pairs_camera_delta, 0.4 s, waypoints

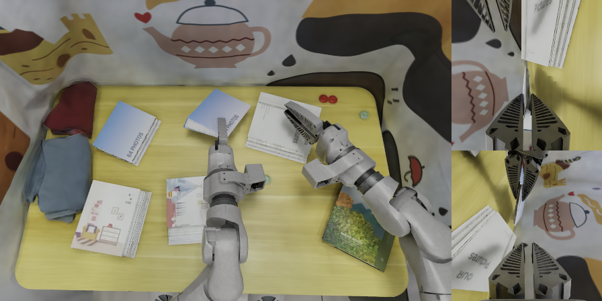R 167 -104 720, -55 -68 49, -12 -51 -85, 20. L -12 -68 756, -4 -74 67, -8 67 74, 18. Camera 780, -2 -33 -94

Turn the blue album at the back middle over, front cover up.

R: position x=+0 y=+0 z=-1 rotation rx=+0.8 ry=+0.1 rz=-0.3 grip=+1 | L: position x=+2 y=+2 z=+12 rotation rx=-0.2 ry=-0.2 rz=-0.5 grip=+39
